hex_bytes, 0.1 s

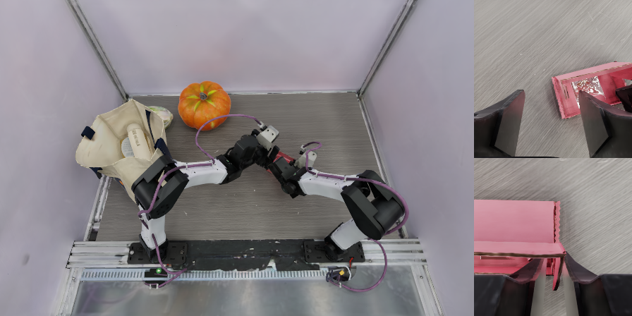R 219 934 442, 38 68 63, 86 -2 -51, 18. L 105 843 519, 67 37 64, 69 1 -73, 65. Camera 962, -2 87 50, 100 2 0

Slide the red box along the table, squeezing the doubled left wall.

800800800800800800CCF80080080080080080042D
